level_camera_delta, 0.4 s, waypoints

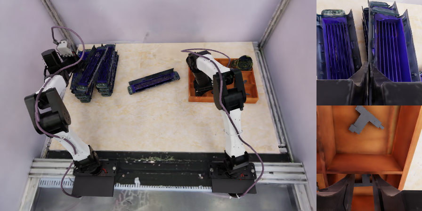R 175 934 581, 37 93 -5, -1 -5 -100, 27. L -418 786 690, 28 36 89, 94 -28 -18, 4. Camera 956, -5 88 48, 100 6 0

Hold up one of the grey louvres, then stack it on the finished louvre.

R489498494498500504499 L582472475508532500496
